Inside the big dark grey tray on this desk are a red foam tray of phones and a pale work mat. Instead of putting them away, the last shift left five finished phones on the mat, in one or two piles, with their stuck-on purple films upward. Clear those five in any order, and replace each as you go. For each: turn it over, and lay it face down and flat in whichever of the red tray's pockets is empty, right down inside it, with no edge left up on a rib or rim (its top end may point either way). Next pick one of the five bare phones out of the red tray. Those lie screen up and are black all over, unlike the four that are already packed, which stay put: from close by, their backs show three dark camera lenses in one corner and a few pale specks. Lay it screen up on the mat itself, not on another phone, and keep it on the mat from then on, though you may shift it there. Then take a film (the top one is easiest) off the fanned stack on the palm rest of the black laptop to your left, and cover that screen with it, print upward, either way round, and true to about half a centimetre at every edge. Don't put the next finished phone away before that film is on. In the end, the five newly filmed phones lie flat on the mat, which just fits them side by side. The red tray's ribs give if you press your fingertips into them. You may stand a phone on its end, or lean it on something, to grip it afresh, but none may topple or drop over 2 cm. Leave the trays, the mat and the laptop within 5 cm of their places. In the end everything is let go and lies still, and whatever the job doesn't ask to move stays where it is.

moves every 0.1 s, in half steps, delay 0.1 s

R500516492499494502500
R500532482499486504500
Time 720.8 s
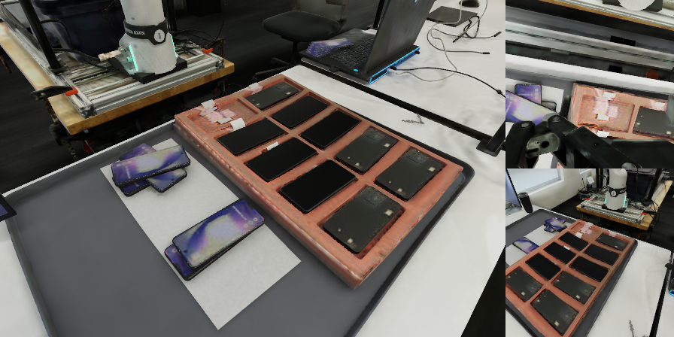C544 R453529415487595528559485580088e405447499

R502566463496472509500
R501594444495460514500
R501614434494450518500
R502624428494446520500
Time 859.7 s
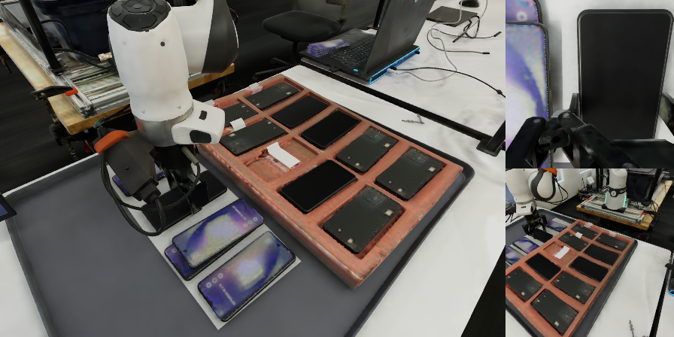C544 R472618346500600502433499574075e448473427

R509522477
R509518477
R509518475
R509516477
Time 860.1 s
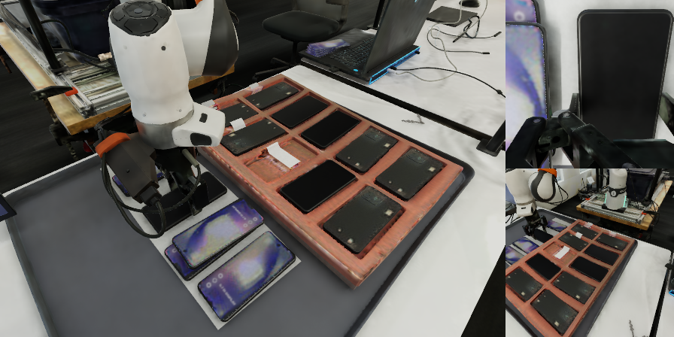C544 R472619346500600502433499574075e449473426

R507518478
R506516480
R505514486
R504508493
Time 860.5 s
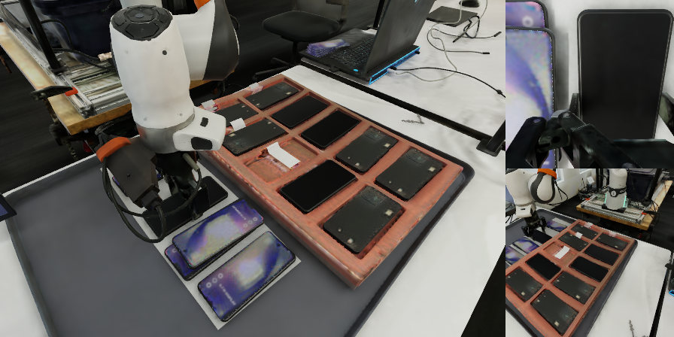C544 R473620343501600500433500575075e449475425

R503502497
hold
hold
hold
R502502500500502500514
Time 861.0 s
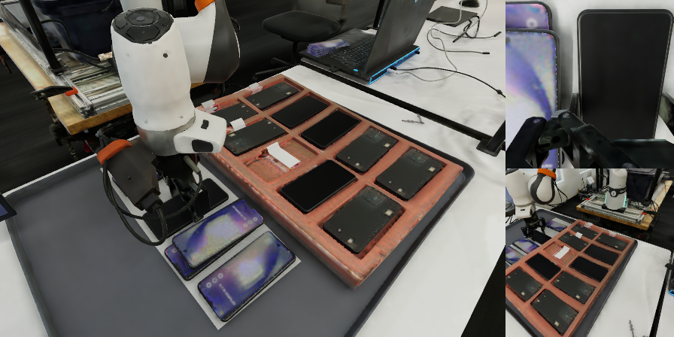C544 R473620343501600500433501575075e449475425

R502502500500502500512
R502502500500502500512
R500502502500502502506
R499502502
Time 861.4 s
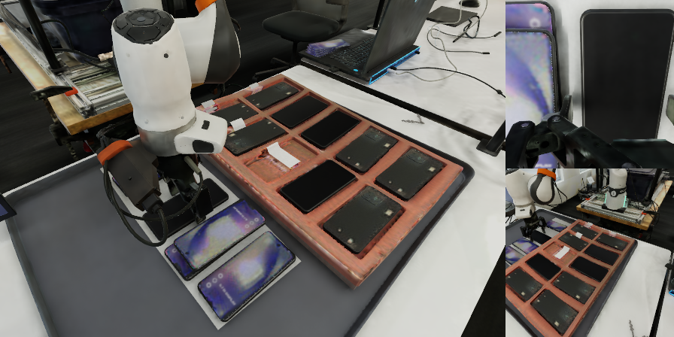C544 R473620342501600500433501575087e449475425

R497502503
R497502503
R497502503
R497502503
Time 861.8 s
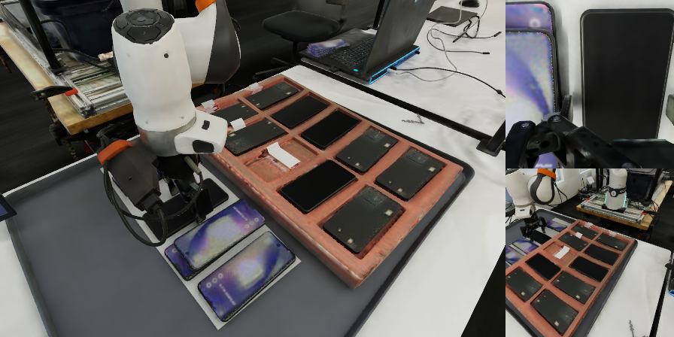C544 R473620342501600500434501575087e449475425

R497502503
R497502503
R497486503
R497470503
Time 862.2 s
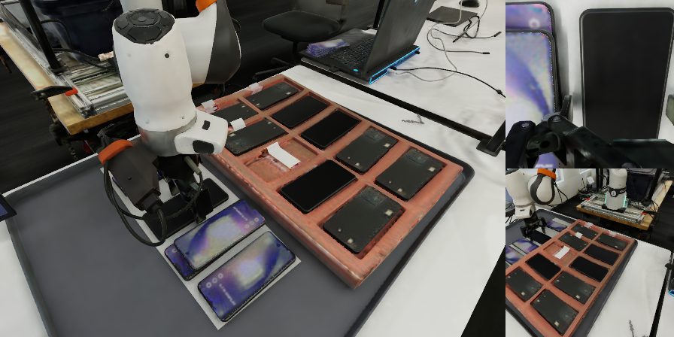C544 R473621342501600499434501575087e449475425

R500432510
R505394519
R521378557502500501493
R534376593502502501493
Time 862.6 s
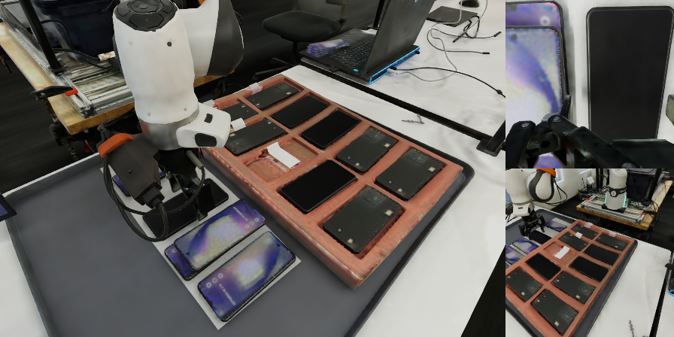C544 R476613342501600499435502576086e450471429

R546408635502502501495
R550438661502504501500
R551462673
R552474669500504502500
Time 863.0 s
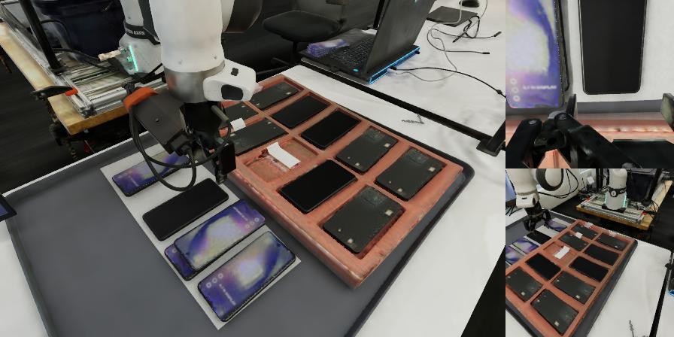C544 R488604362501600501437500577080e451462441

R551476663
R552476658496504501500
R551474655496504501500
R552472652496506499500
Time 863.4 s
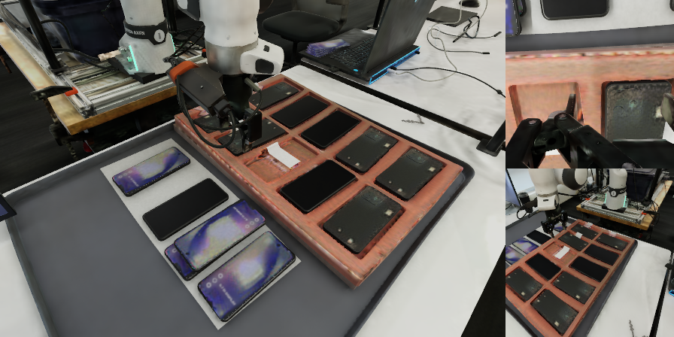C544 R500604384500600501439499579080e452456451

R552472650496506499500
R551472648496504499500
R551474646496504499500
R550474644496504499500
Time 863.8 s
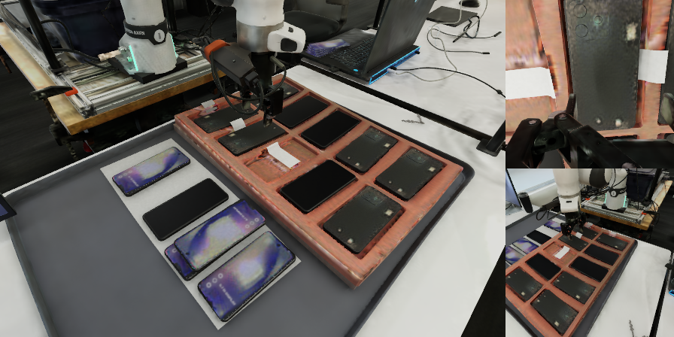C544 R512603405499600502441498581080e453453459

R550476644496504499500
R550476642495504497500
R551476638495504497500
R550476636495506497500
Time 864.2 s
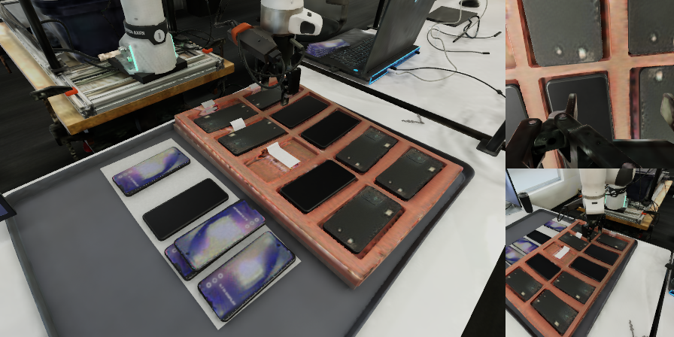C544 R523602427499600501444498583080e455452466

R552478634496506499500
R551478632496504499500
R553480631498504499500
R555480629498504499500
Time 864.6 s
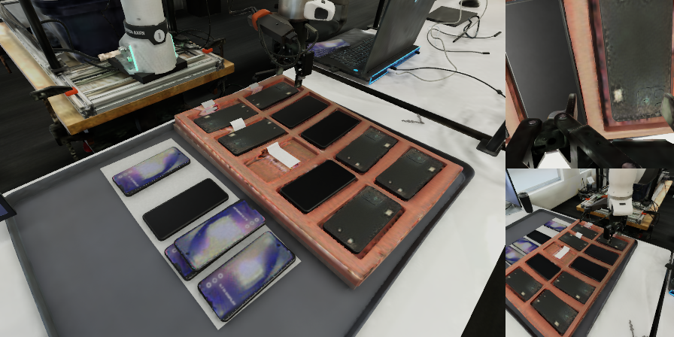C544 R534601449500600501446499584080e457451472

R560480626496504499500
R564482623496504499500
R566486622496504501500
R566490622499504502500
